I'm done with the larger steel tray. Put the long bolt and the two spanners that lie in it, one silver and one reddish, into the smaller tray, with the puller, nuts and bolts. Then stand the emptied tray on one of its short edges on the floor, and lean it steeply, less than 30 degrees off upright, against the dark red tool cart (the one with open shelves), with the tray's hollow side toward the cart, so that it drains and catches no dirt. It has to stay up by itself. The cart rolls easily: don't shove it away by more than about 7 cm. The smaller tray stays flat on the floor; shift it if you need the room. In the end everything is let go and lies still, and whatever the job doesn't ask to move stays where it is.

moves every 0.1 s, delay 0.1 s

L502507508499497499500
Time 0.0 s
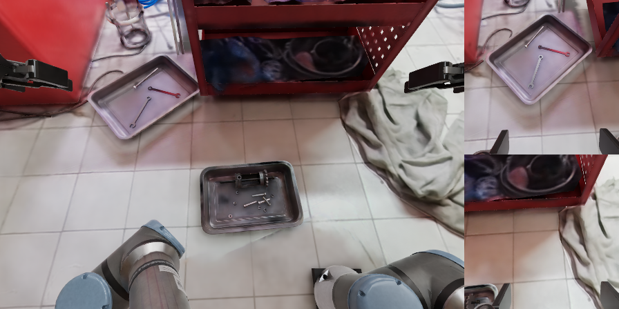C564 R598584329502588548600499496087 L418583332502587549600499498088

L503515516498493498500
L507531534495486497491
L510546550493480495491
L513558564491475494483
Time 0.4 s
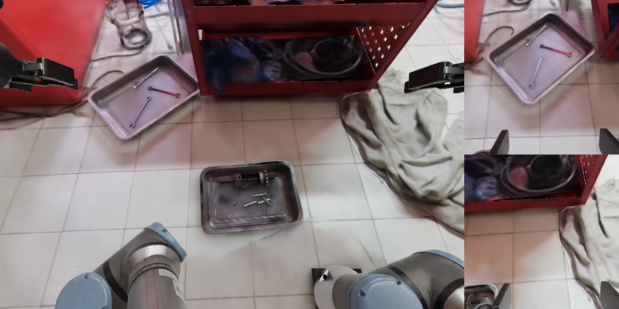C564 R598584329502588548600499496087 L419587335501588548600498503088

L516567573489471493483
L518573579489468492481
L520576582488467492485
L520576583488466492482
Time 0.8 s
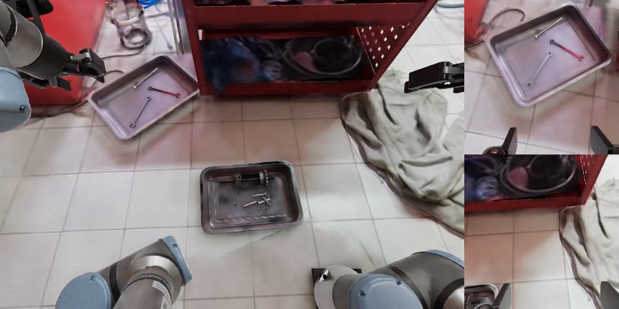C564 R598584329502588548600499496087 L422602352496592539596493526073

L520577584488466492486
L520577584488466492483
L520578584488466492486
L520578584488466492483
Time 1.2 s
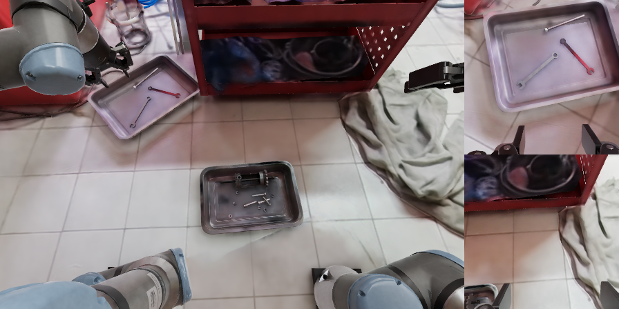C564 R598584329502588548600499496087 L427620372493596527584491553058

L520579584488467492486
L520579584488467492482
L519579584488467492485
L519580582488467492483
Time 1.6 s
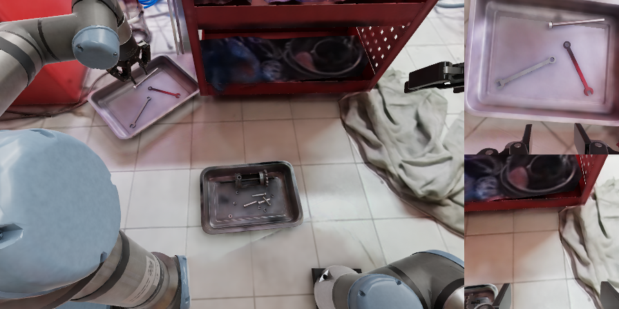C564 R598584329502588548600499496087 L431638392494599515565492575044

L519580581488467492486
L516579568490472493488
L514577556492477494491
L510568539494484496494
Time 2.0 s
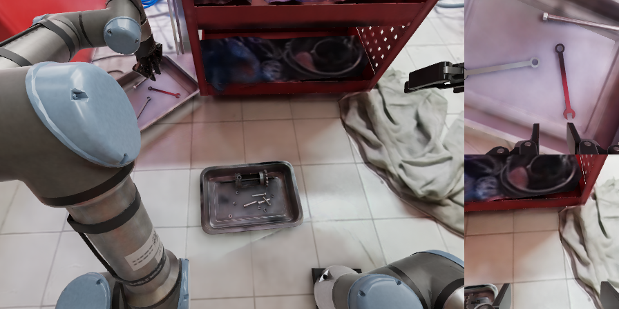C564 R598584329502588548600499496087 L436657411497600505543497590029

L507558526496489497500
L504545515497494499500
L503534509499496499500
L502524505
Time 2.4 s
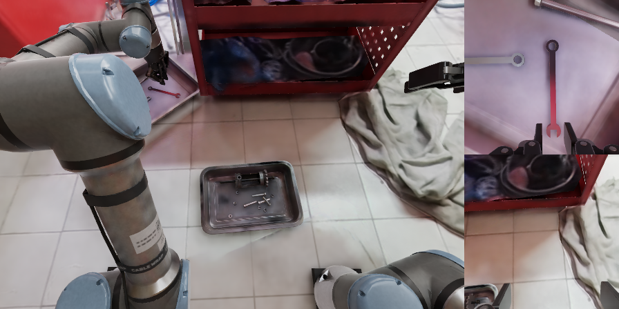C564 R598584329502588548600499496087 L438671418500600500533500595025

L501517503
L501511501
L501507501
L501505500
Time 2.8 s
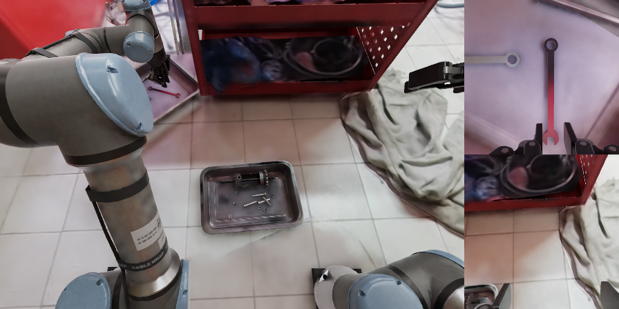C564 R598584329502588548600499496087 L438676419500600500531500595025

L501503500
L501503500
L500502500
hold
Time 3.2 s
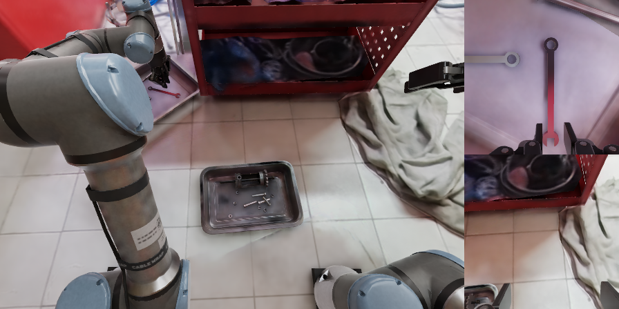C564 R598584329502588548600499496087 L438676419500600500531500595025

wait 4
L493508502
L485518505
L482527506500501500500
L481534506
